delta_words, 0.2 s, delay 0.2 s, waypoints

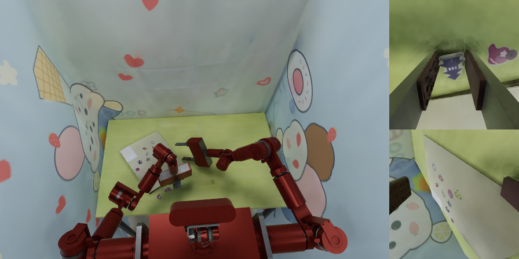R -88 1156 615, -79 52 32, 35 82 -45, 94. L -110 1200 440, 0 100 0, -92 0 -39, 26. Camera 1218, -1 84 55, 100 1 0

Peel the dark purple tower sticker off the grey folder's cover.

R up 2 away 2 tipaway 5 ccw 4 tipright 2 L down 2 ccw 1 tipleft 1 close 11
